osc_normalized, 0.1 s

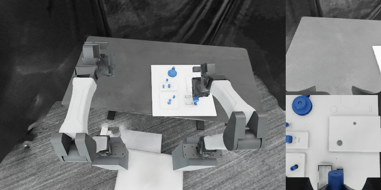R 283 -237 79, 40 2 -91, 3 -100 -1, 28. L 342 248 229, 75 -1 -66, -2 -100 -1, 74. Camera -131 50 871, 47 1 -88, 1 -100 -1

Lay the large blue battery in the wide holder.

[0.001, 0.020, -0.003, 0.002, 0.010, 0.003, 1.00, 0.000, 0.000, 0.000, 0.000, 0.000, 0.000, -1.00]
